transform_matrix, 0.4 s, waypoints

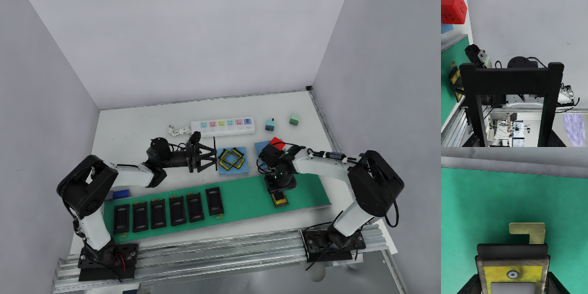R 201 -226 55, 2 2 -100, 19 -98 -2, 55. L 272 12 213, 2 -100 -2, 2 -2 100, 56. Camera -180 -6 967, 55 -1 -84, -6 -100 -3
right matrix: 0.981 0.192 0.019 0.201 0.192 -0.981 0.021 -0.226 0.023 -0.017 -1.000 0.055; gripper: 0.055
left matrix: 1.000 0.022 0.016 0.272 0.016 -0.018 -1.000 0.012 -0.022 1.000 -0.018 0.213; gripper: 0.056

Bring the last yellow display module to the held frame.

right matrix: 0.986 0.164 0.016 0.212 0.155 -0.955 0.253 -0.202 0.057 -0.247 -0.967 0.100; gripper: 0.040
left matrix: 1.000 0.021 0.016 0.272 0.016 -0.017 -1.000 0.013 -0.020 1.000 -0.017 0.213; gripper: 0.041
